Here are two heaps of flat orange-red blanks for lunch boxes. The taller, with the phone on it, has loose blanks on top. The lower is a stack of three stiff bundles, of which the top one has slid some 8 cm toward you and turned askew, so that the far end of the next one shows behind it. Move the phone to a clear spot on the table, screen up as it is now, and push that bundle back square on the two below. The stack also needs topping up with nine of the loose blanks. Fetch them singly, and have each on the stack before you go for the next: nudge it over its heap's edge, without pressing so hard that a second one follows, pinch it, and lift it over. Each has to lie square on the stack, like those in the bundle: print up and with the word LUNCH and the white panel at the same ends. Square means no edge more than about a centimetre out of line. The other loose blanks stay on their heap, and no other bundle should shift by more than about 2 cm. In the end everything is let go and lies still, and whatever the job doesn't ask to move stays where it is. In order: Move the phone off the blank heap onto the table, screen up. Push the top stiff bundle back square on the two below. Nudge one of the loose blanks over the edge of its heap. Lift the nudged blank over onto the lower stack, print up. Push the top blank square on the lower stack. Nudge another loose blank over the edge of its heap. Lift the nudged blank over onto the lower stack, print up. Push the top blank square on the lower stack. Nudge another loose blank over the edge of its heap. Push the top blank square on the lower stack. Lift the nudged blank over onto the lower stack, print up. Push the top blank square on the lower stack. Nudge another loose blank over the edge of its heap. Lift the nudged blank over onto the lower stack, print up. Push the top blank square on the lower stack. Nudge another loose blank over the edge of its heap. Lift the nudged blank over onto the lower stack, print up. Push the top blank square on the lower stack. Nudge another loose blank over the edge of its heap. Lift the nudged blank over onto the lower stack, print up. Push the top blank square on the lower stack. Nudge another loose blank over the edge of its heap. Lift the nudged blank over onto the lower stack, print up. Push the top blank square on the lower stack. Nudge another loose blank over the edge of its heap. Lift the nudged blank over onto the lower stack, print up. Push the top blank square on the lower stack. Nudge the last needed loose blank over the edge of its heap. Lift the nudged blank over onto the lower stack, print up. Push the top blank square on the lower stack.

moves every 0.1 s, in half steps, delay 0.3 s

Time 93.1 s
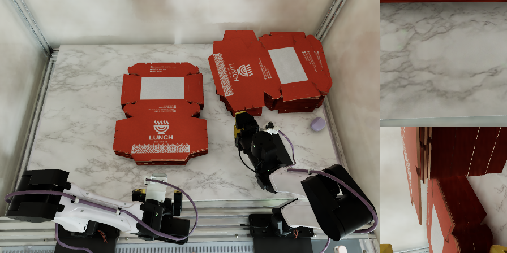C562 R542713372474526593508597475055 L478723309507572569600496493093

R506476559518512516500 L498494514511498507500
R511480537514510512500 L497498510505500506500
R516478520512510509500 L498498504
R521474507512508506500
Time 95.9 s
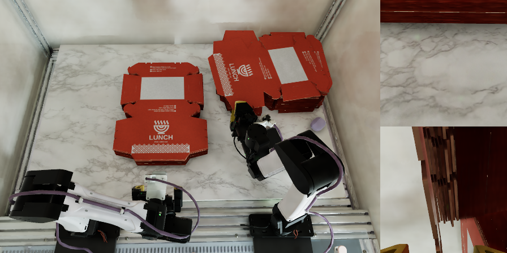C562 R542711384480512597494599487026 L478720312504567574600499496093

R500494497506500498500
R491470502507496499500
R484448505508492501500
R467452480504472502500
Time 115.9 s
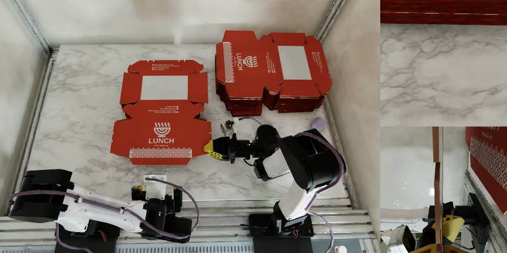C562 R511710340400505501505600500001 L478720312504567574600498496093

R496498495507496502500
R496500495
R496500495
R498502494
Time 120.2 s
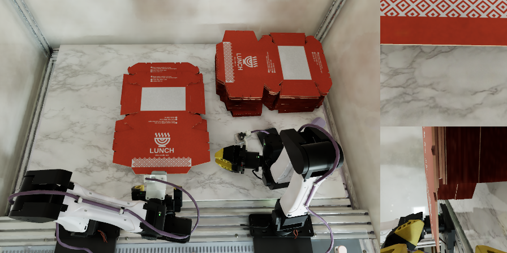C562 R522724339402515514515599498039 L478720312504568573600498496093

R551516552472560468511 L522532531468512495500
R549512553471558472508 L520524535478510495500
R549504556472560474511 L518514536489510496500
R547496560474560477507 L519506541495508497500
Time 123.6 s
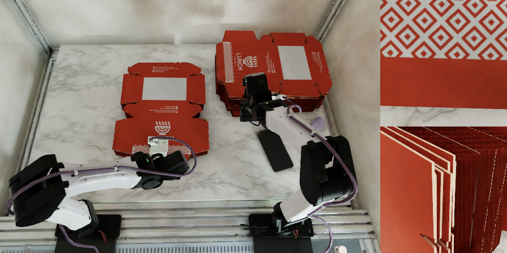C562 R553714392500574567501567426092 L478727334504586552600498496093

L492504493491496505500
L492504493487494506500
L491502495485492504500
L497500500488492501500
L502496503493492498500
L501498502496492498500
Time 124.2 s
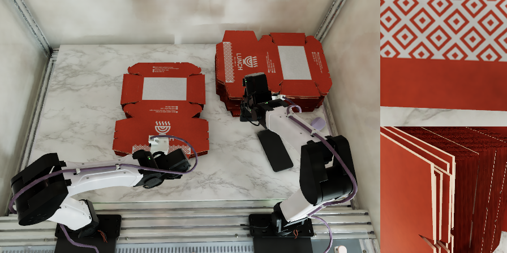C562 R553714393501574567501567426092 L478727334502587548600499497093

L497498502499494498500
L494498502499494498500
L494498502500494500500
L494498502500494500500
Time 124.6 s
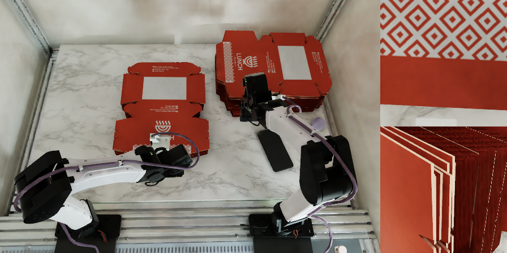C562 R553714393501574567501567426092 L479727334502589545600498499093

L494498502500494500500
L494498502500494500500
L494498502502494499500
L494498502
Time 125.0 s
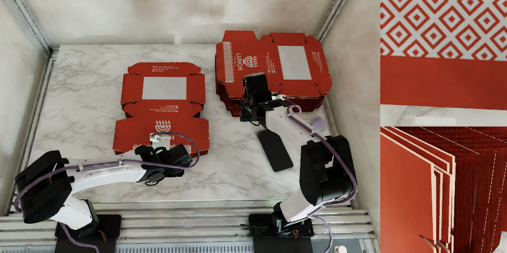C562 R553714393501574567501567426092 L479727334502590544600498499093

L494498502
L494498502
L494498502
L494498502
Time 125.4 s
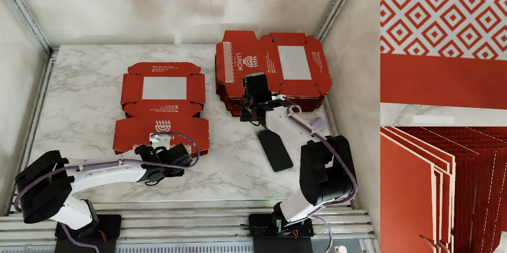C562 R553714393501574567501567426092 L479727334503590544600497500093

R497500512501498502500 L485496481508496504500
R494500525504498502500 L479492460512492506500
R495502532 L474482444525494506500
R497502535507498502500 L468478431532496508500
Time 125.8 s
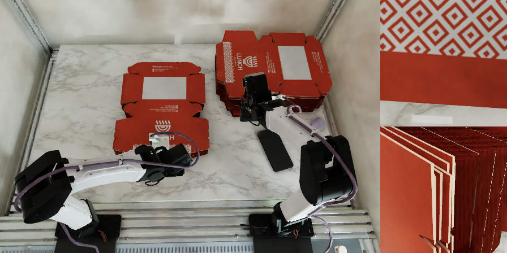C562 R553714393501574567501567426092 L479727334502590544600496502093

R500514520504498502500 L462480416536500510500
R501526504501498502500 L456480415541500513500
R496518488504496502500 L468488411535506516500
R491512476504496502500 L479494412529512518500
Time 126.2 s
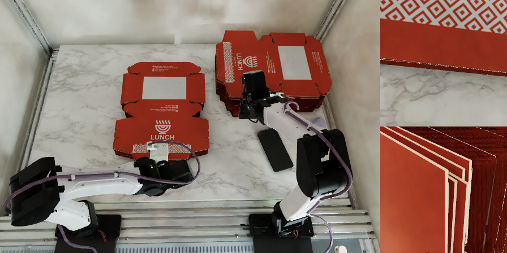C562 R552716396501575567501567425092 L480722329504581558600492505093

R492514461 L477506442518508519500
R490502455504496499500 L472508471509504521500
R492494448506498501500 L468504492504500518500
R493496442 L469506494500502520500
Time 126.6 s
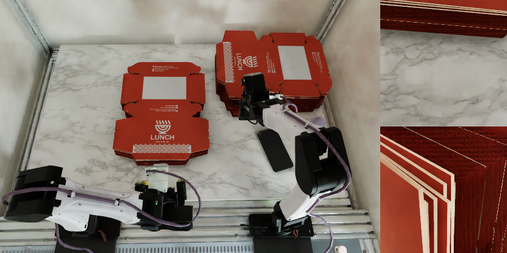C562 R553720396501575567501567425092 L482719314508569572600490498093

R497498441 L473508491499504521500
R501498440502500499500 L474510490497506522500
R503504439499500498500 L477510493498506520500
R505510435495500497500 L483510491497506515500
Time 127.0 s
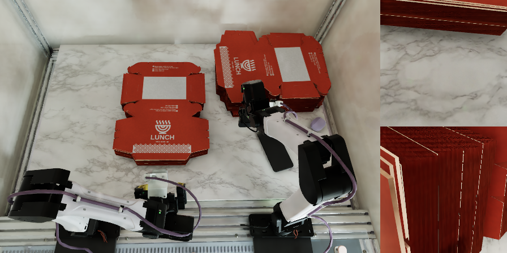C562 R552720389501574567501567426092 L481718313507566575599490499093

R500474454502500499500 L488508491496504511500
R496436472508498501500 L492508493496504508500
R489424493533496507500 L493508495497502505500
R486424508554496511500 L496508495
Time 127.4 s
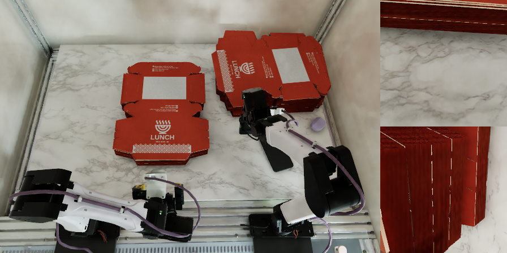C562 R552720383501574567502567426092 L479718313504566575600495499093

R477440510564494513500 L498506497
R472450509564492513500 L497506500
R468448515565490515500 L497504500
R468442518569490517500 L497504500
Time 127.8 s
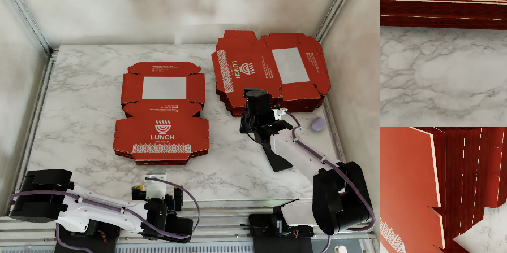C562 R551711382498564577499577436092 L479719312503567575600498497093

R471440515570488518488 L498504501
R472446509570488518488
R472452504565486518479
R470452501563484519485
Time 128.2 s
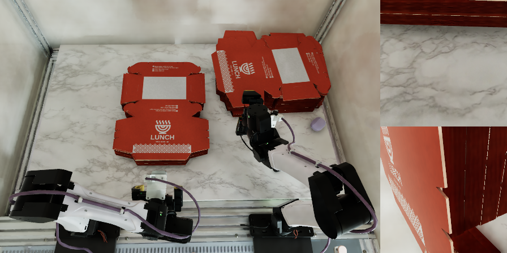C562 R548710383491543590496590457089 L478719312503567574600498497093

R472474499546486512479
R475498497528488506486
R479490493521488504493
R483480488517488502500
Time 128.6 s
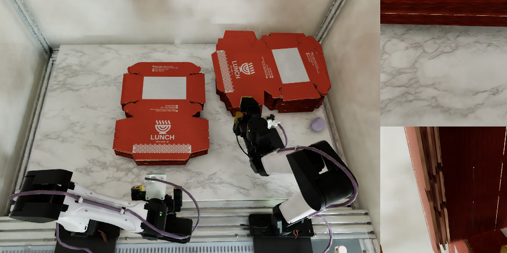C562 R546713385488523597491597476063 L478719312503567574600499497093

R484474487514490502500
R488478484511490501500
R488486484507490499500
R488488484507490499500
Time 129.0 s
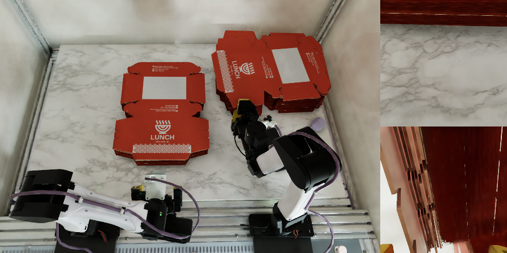C562 R545714387486517598489598482053 L478719312503567574600499497093

R489490486506492498500
R490488490504494499500
R493490495
R499492498
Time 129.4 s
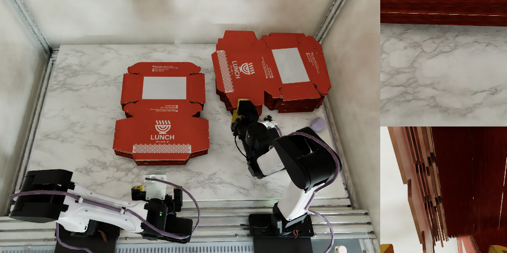C562 R544714386484514598490598484053 L478720312503567574600498497093

R502492499
R502492499
R503494500
hold
